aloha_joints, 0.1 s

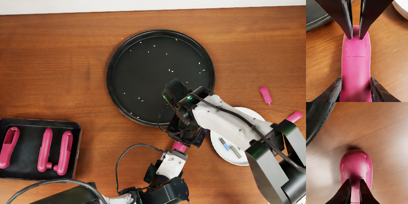R joints 36 112 73 -53 -10 64, 257 -23 42, -12 12 -98, -46 -88 -5, 10. L joints -67 93 17 28 -34 -26, 194 8 33, 71 -32 -62, -44 -90 -5, 31. Camera 29 37 925, 37 3 -93, 0 -100 -3
[-1.172, 1.615, 0.298, 0.496, -0.591, -0.456, 0.32, 0.635, 1.958, 1.267, -0.921, -0.166, 1.124, 0.11]

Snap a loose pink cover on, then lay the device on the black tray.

[-1.172, 1.610, 0.301, 0.499, -0.566, -0.444, 0.19, 0.633, 1.963, 1.268, -0.938, -0.159, 1.114, 0.10]
